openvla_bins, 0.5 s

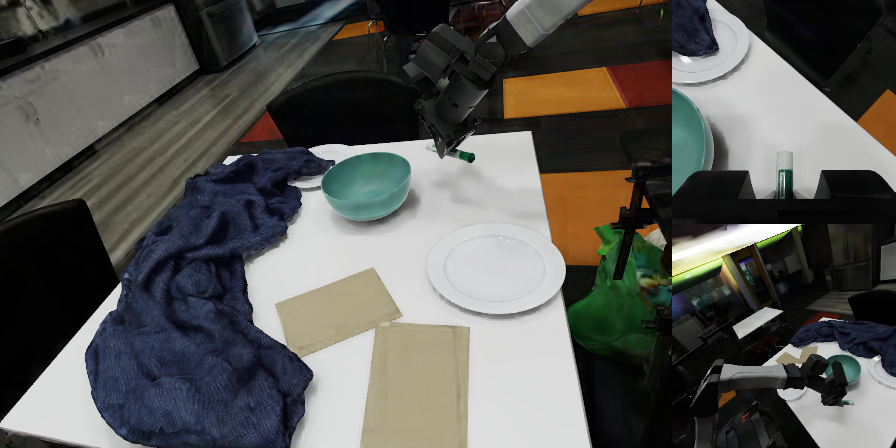R 210 -138 813, -14 26 95, 81 -52 26, 14. Camera 470, -22 -78 -59

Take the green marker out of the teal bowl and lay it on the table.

141 156 147 128 127 128 0
